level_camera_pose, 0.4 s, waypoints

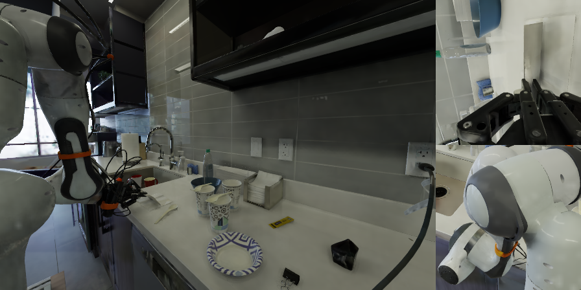R -361 313 733, 61 34 71, -27 94 -22, 9. Camera 364, 0 10 100, 100 0 0
R410578433561534571473594478009

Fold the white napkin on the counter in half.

R410578433561535571473594478000
